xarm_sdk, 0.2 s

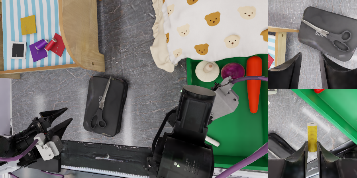R 232 -337 159, 27 -7 -96, -74 -66 -16, 18. L 209 20 211, 41 -60 -69, -91 -18 -38, 35. Camera 301 -349 675, -1 29 -96, 1 -96 -29
right.set_servo_cartesian([232.0, -336.5, 158.6, -170.7, -13.2, -50.6])
right.set_gripper_position(174)
left.set_servo_cartesian([208.9, 19.6, 211.1, -150.9, -38.1, -97.4])
left.set_gripper_position(345)

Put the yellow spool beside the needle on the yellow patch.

right.set_servo_cartesian([235.3, -294.0, 176.9, -162.3, -10.8, -37.8])
right.set_gripper_position(32)
left.set_servo_cartesian([212.1, 7.3, 230.3, -141.3, -37.3, -118.3])
left.set_gripper_position(360)
